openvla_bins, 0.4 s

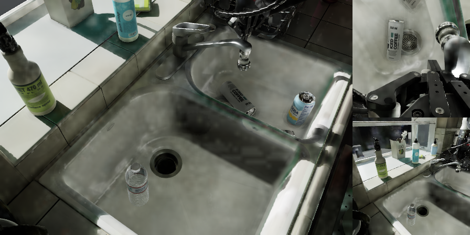R 178 -205 786, 0 61 79, -83 44 -34, 0. Camera 668, 0 -60 -80

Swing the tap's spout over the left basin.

83 152 110 128 154 165 0
